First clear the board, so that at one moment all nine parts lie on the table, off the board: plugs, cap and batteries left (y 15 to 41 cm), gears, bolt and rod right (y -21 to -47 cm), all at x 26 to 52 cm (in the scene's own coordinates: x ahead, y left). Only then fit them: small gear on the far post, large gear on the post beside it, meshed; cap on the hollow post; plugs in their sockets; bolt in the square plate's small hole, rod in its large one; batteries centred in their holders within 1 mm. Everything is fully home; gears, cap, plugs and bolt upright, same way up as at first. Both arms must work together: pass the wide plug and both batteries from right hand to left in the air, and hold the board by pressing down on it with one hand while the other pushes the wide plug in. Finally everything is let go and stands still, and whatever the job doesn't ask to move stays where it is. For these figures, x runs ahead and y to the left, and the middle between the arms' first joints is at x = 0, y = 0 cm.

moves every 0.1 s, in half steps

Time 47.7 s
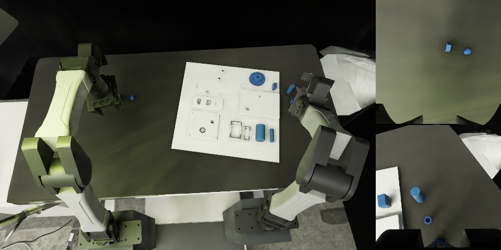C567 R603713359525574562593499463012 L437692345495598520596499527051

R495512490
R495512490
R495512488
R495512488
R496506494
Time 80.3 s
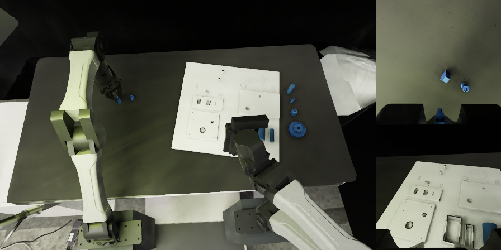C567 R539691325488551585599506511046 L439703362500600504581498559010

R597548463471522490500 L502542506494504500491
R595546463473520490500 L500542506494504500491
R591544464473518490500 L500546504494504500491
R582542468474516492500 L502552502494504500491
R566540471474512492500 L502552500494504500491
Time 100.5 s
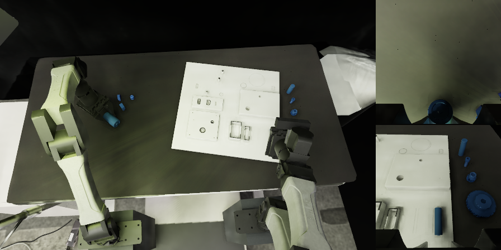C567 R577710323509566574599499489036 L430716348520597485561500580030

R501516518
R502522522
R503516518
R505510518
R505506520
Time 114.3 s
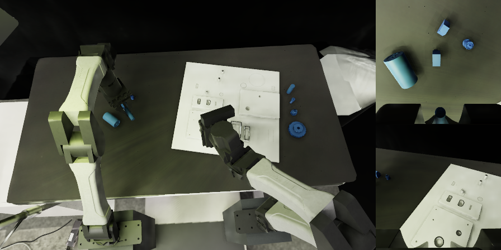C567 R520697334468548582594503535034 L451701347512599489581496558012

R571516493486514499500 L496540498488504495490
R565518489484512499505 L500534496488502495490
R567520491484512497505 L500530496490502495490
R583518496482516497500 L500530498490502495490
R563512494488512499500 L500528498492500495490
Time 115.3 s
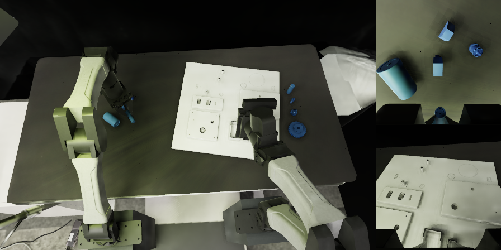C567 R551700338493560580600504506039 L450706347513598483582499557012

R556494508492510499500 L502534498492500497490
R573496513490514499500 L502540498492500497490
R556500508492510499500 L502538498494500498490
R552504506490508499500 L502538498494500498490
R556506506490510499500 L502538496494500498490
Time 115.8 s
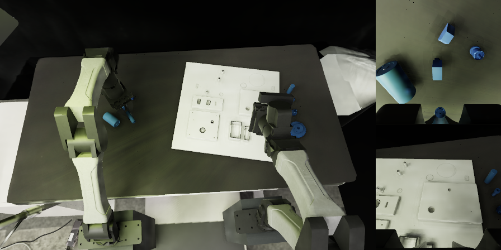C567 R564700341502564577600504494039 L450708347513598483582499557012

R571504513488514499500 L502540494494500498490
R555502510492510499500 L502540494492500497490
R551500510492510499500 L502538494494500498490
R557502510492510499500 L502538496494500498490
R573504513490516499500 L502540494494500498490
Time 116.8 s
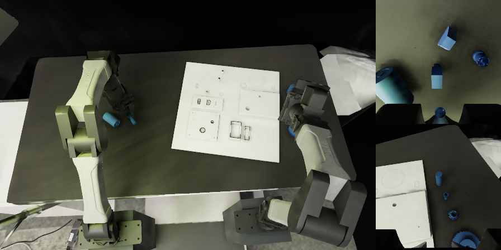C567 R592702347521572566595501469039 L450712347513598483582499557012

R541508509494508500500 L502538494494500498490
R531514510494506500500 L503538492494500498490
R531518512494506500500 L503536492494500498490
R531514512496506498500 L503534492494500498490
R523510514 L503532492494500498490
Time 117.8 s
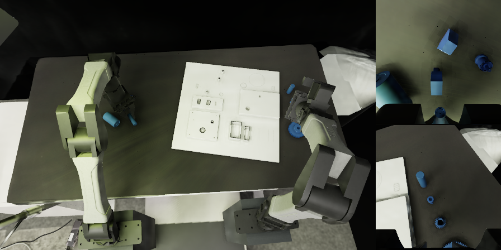C567 R599709350523576560593500464039 L450714347513598483582499557012

R513498521506500496500 L503532492492500497490
R511494517506500496500 L503528492494500498490
R511490515506500496500 L502520494
R509488513506500496500 L502518494
R509490513506500496500 L502514496
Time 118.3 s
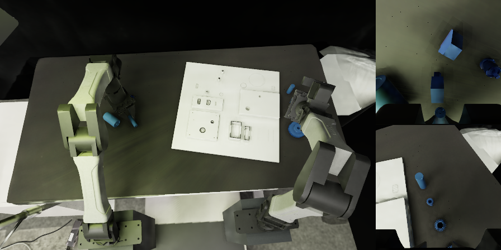C567 R600710351524576561593500464039 L450716347513597481582500557012

R507490513506500496500 L502512496
R505492510 L500508498
R504494506
R504498502
R502500500
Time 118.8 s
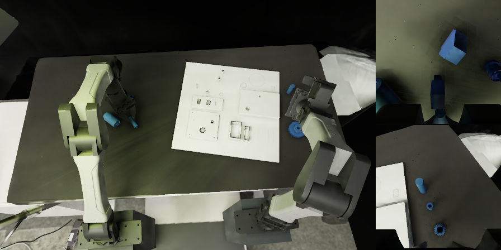C567 R601709352525574563593500464039 L450718346514597480582500557012

hold
hold
hold
L500498500500500500517
L500498500500500500517
L500498500500500500516
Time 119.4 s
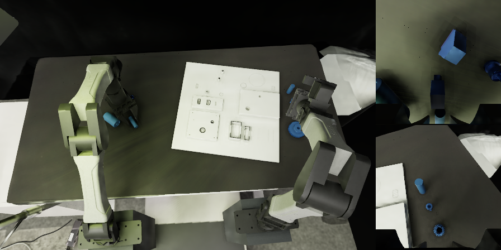C567 R601709352525574563593499464039 L450718346514597480582500557029

hold
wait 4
L500480500504500500500
L498460500508500499500
R500504502 L498432504512500499500
R502508504 L497404508516500499500
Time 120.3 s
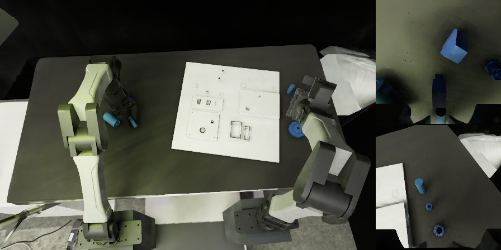C567 R601709352525574563593499464039 L450716346514597480582500557027

R504510506 L499388514520500499500
R505512512 L501400520526508504500
R507510517 L503422516528516508500
R509508521 L501446512527522512500
R510506523 L497462516529526514500
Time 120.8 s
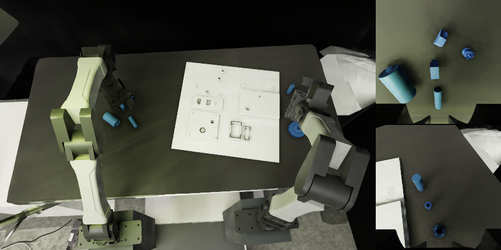C567 R601713353524576561593499464039 L449705349512599490585495553027

R510502525 L499470520537528517500
R510502525 L498472526545530517500
R510502523 L496470534551530518505
R511502521 L493468546557530516505
R509500519 L492468554559528516500
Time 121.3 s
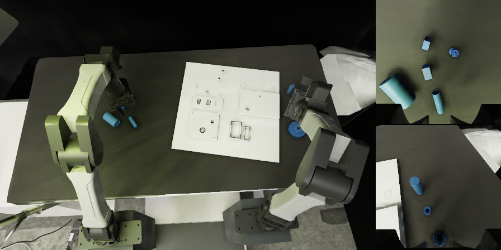C567 R602715355524575561593499464039 L449705349505600508593493536032

R509498519 L492470556559528516500
R509496517 L494472558559528516500
R507494515 L498470558559530516500
R505494510 L498466558559530516500
R505492508 L498464558559530514500
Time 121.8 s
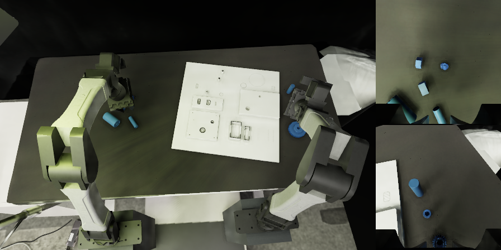C567 R602716356524575562593499464039 L447706354502594534598492518032

R505494508 L498462558561530514500
R505494508 L498462556561528514500
R504496506 L502464552559528514500
L504462552557526514500
L504470556545518511500
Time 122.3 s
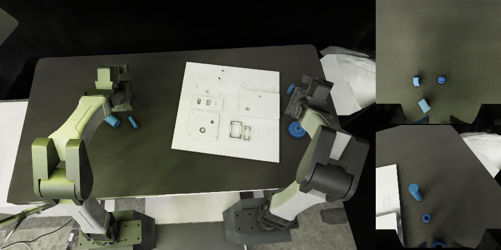C567 R603715358525574563593499464039 L446708359502583556600497500032

L504476556536512507500
L502480554526506504500
L503490538518504503500
L504506524510502501500
L505508518506502500500
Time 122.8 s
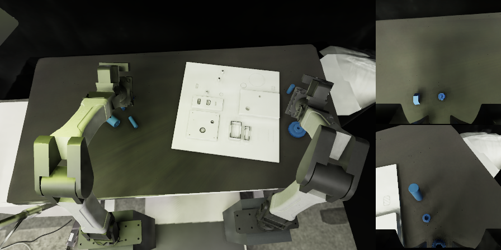C567 R603715358525574563593499464039 L445707366503576565600499497032

L503508518
L503510516
L505508516
L505504516506502500500
L505498514506502500500
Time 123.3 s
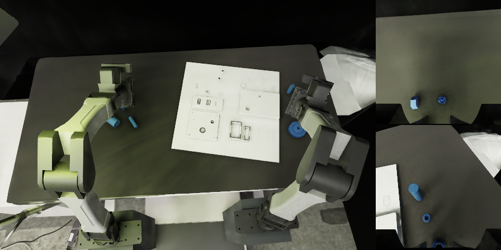C567 R603715358525574563593499464039 L445711367503576564600499496032

L505494512506500500500
L505490510506500500500
L503490510
L503490508
L503490508
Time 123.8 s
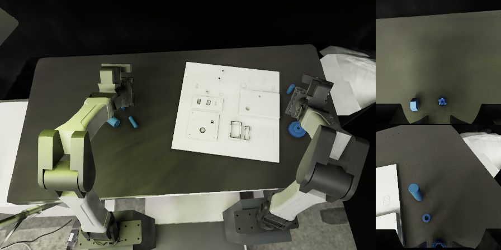C567 R603715358525574563593499464039 L445711368503576565600500496032

L504492506
L504494504
L504494502
L504496500
L504496500
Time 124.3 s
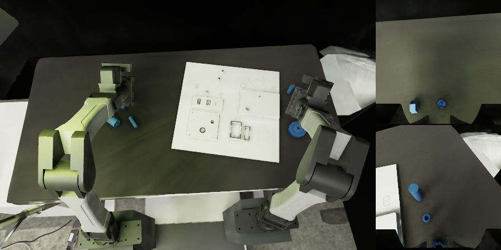C567 R603715358525574563593499464039 L446710368503575566600500496032

hold
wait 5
L501508508
L503516516
L504522522
L505522520
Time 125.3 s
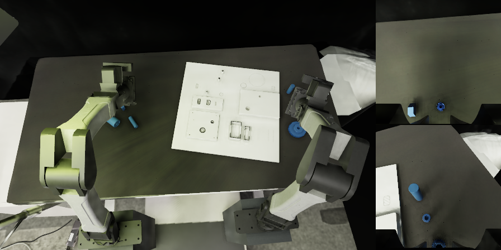C567 R603715358525574563593499464039 L446712370503575566600500496032

L505520518
L505516518500502500500
L504516522
L504518524
L505520520
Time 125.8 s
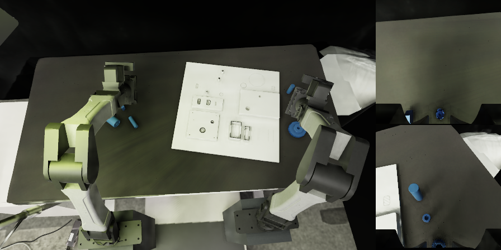C567 R603715358525574563593499464039 L447714372503575566600500495032

L505518516
L503512512
L503508510
L503506510
L503506508
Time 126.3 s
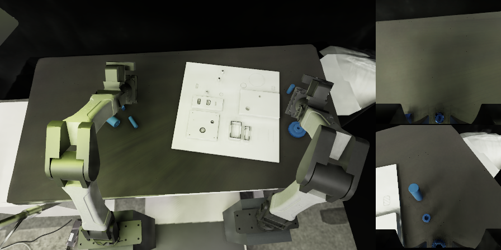C567 R603715358525574563593499464039 L447715373503575566600500495032

L501508508
L502508504
L502506502
hold
hold
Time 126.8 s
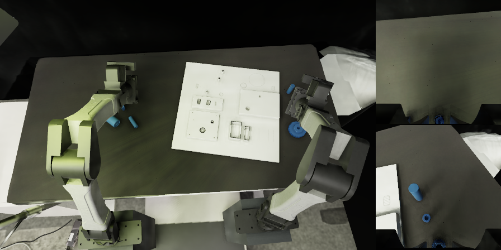C567 R603715358525574563593499464039 L447716374503575566600500495032

hold
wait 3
L500500500500500498468
L500500500500500498468
L500500500500500500481
L500500500500500500490
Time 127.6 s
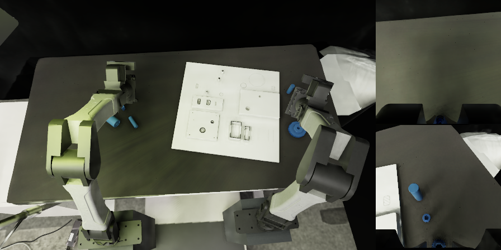C567 R603715358525574563593499464039 L447716374503575566600500495010

L498500500500500500490
L500502500500500500490
L500482500
L500462500
L504426498
L511396493
L539402489498506500490
L567416487500512500490
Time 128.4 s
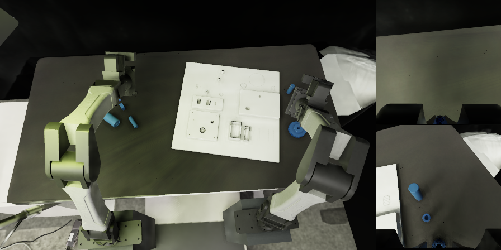C567 R603715358525574563593499464039 L450705377505574568600500493010

L577444483498516500490
L584472478494516502490
L580484478492516501490
L573486485494514502490
L575490491494512502490
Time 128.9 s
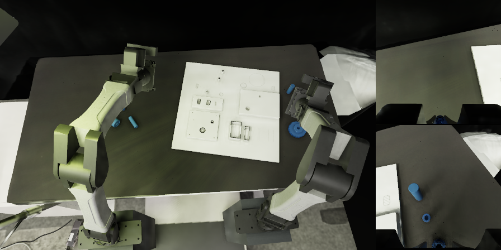C567 R603715358525574563593499464039 L469697377515572567598499479010

L577502491494512502490
L573510489492512503490
L573516487490512503490
L573512489492514503490
L571510491492512503490
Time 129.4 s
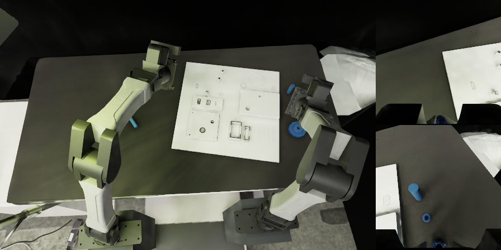C567 R603715358525574563593499464039 L487697378523572565595499468010

L573510491494512504490
L577512491494514506490
L571516491494514506490
L573518491492514505490
L571520489492514505490
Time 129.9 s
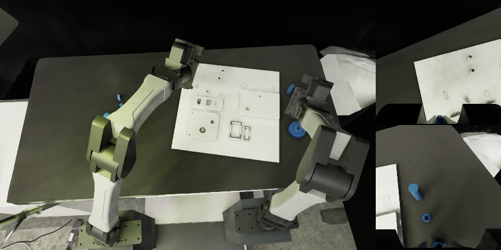C567 R603715358525574563593499464039 L505697379530572562590499457010

L569518491492514505490
L565520489492514505490
L555522488494512506490
L543522487493510508490
L525522486491508507490
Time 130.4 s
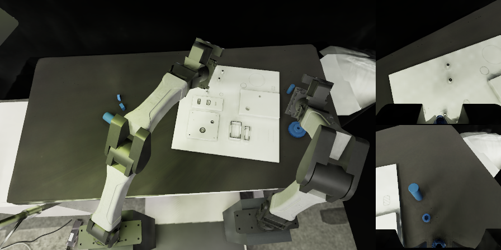C567 R603715358525574563593499464039 L519699380535572560586499450010

L513528489491506507490
L503532488494504506490
L499536490494502506490
L499534490494502506490
L499538490494502506490
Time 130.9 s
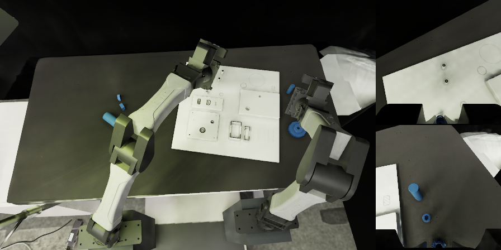C567 R603715358525574563593499464039 L521701380536573559586499449010

L499542490494502506490
L497540490496502504490
L497540492
L497540490496502504490
L497528492
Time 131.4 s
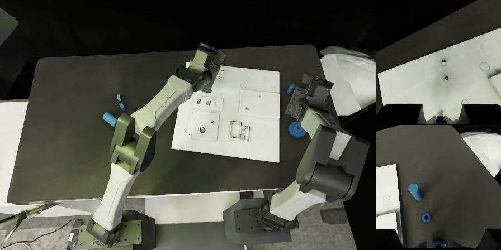C567 R603715358525574563593499464039 L521705379535574558586499448010

L498520494
L497522492
L495522490496502504490
L495524490496502504490
L495520490496502504490
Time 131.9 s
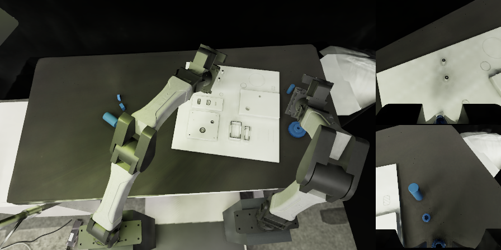C567 R603715358525574563593499464039 L521707379535574557585500448010

L498510494
hold
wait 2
L500504498
L500508498498500502490
L500512496
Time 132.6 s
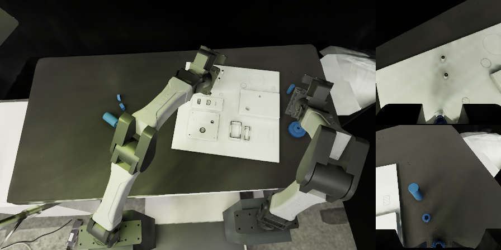C567 R603715358525574563593499464039 L521708378535575557585500448010

L500514496496500502490
L500516498
L498518498
L498514500
L500508502
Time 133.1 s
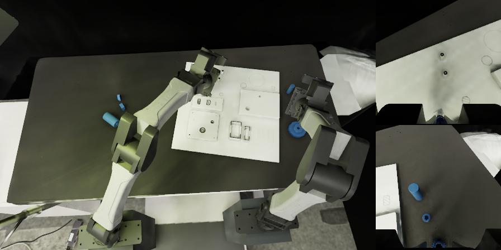C567 R603715358525574563593499464039 L521710378535576555585500447010

L500506502
L500506504
L502508504
L502510506
L502512504
L500516502
L498518500
L498518498496500502490
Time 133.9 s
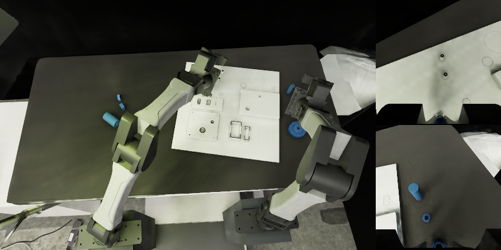C567 R603715358525574563593499464039 L521710379535575556585500447010

L496518498
L496518498
L496518496
L496514496
L498508496
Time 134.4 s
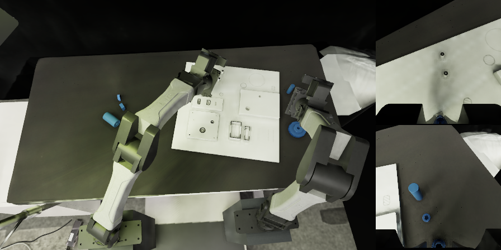C567 R603715358525574563593499464039 L521712379535576556585500447010

L498506498
L498506498
L496506498
L498504498
L498506498
L498506498
L498504498
L498504498
L498504498
L498504498
L498504498
L498504498
L498504498
L498504498
L498504498
L498504498
L498504498
L498504498
L498504498
L498504498
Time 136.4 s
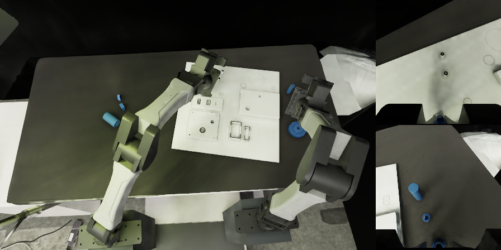C567 R603715358525574563593499464039 L521712379535576555585499447010

R500500500500500500461 L498504498498500502518
R500500500500500500461 L498504498498500502518
R500500500500500500474 L498504498498500502517
R500500500500500500488 L500494504
R500500500500500500488 L505474510508500497500
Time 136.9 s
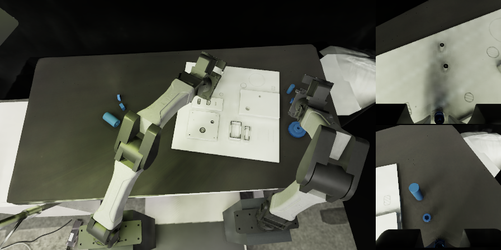C567 R603715358525574563593500464013 L520716377533579551585499447026

R500500500500500500488 L503474512508500497500
L503474510508500497500
L503474510508500497500
R500480498 L505450512508500497500
R500458498 L505428512510500497500
R490420503 L489390511508498497500
R481382513502496500490 L475364508508494497500
R463382536506490496490 L444382498504488498500
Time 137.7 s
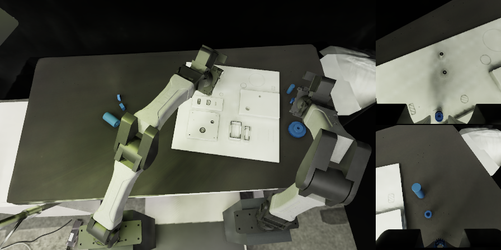C567 R602711356523577559593500464013 L521708378534578552585499447026

R442404550508486497490 L420410490502482498500
R422446549504482498490 L397442487500478500500
R440476526498488502490 L418476490498482502500
R448484528498490502490 L424492493498482500505
R447484540500490500490 L428492493500480500505
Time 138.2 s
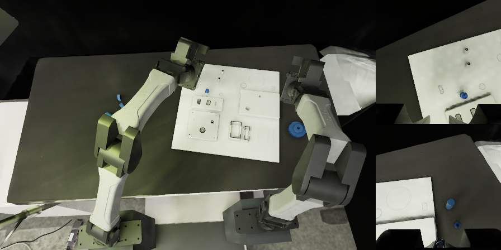C567 R590700365517575564597499475013 L503699376527580554590499457030

R436480554502486500490 L421484484500480498500
R445480546504488500490 L444468496506484496500
R443478546504488500490 L439458506510482495500
R443480546504488500490 L429460507512480495500
R434480555504486498490 L416470498508478497500
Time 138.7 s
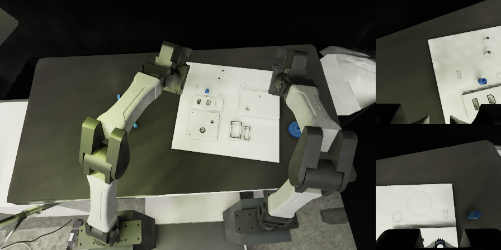C567 R580699371511575565599499484013 L492699372522581554594498465032

R445482544504488500490 L434476499506482498500
R443484544504488500490 L436476503508482499500
R443486546502488500490 L432478501506482498500
R432486557504486500490 L420482492504480498500
R443486544504488500490 L442480496506484498500
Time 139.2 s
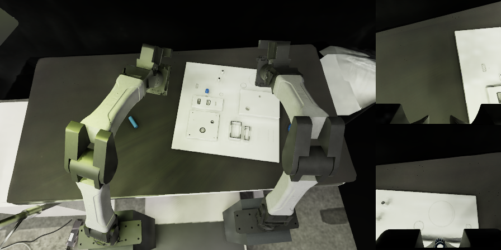C567 R567699381504575566600499495013 L476699370514583555597498478032

R439486542504488500490 L432480497506482498500
R439486544502488500490 L428482497506482498500
R428488557504484500490 L416484492506480498500
R441488544504488500490 L440484496506484498500
R437492540502486500490 L434484497506484498500
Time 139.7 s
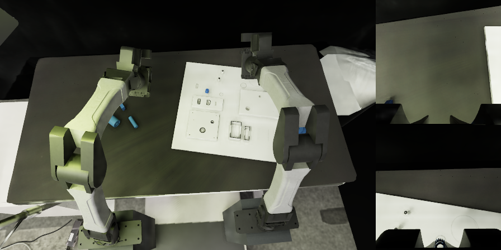C567 R556699388498574567600499504013 L462699368508584554599499488032

R437492542502486500490 L432484499506482498500
R428492555502482500490 L420490490506480500500
R439492540502486500490 L440488494506486500500
R439494534502484500490 L432488495506484500500
R444496530502484500490 L430486497506484500500
